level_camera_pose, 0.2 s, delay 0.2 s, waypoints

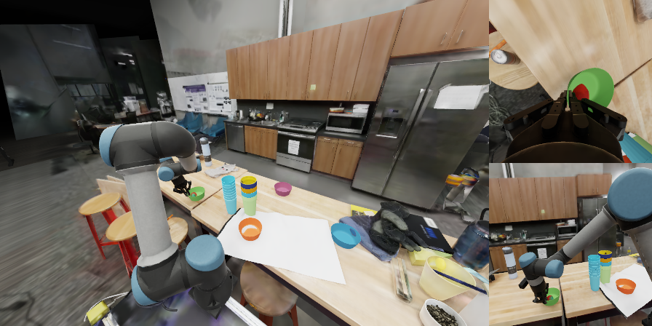R -421 628 853, 23 97 9, 90 -25 35, 4. Camera 678, -2 44 90, 100 5 0
R395657463523597509590475535004

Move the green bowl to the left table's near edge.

R394651463523597509590475536025
